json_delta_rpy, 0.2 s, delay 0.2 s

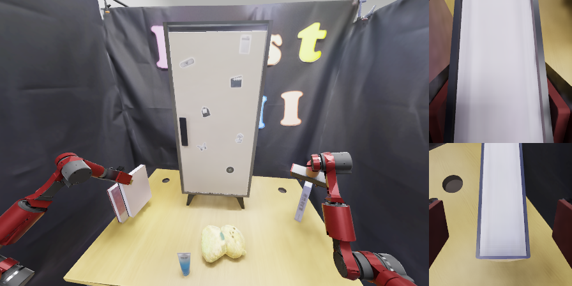R 683 -483 272, 53 -43 -73, -62 -78 1, 61. L 673 440 276, 61 -16 -77, -26 -97 0, 30. Base. Camera 82 2 755, 91 0 -41, 0 -100 1

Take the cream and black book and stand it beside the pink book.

{"right": {"position": {"x": 3.7, "y": -3.6, "z": -7.4}, "rotation": {"roll": -0.1, "pitch": 0.0, "yaw": 0.1}, "grip": 0.67}, "left": {"position": {"x": -0.5, "y": 0.4, "z": -10.5}, "grip": 0.00}}
